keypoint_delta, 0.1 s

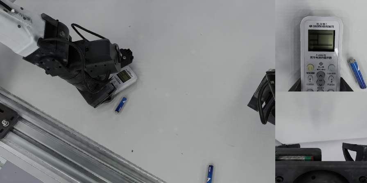R 271 485 249, 30 68 67, -87 -9 48, 95. L -81 684 372, 26 94 20, 59 1 -80, 49. Camera 703, 1 88 47, 100 -1 0

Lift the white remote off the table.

R498502500496497505502498498 L501498500490500509506500487
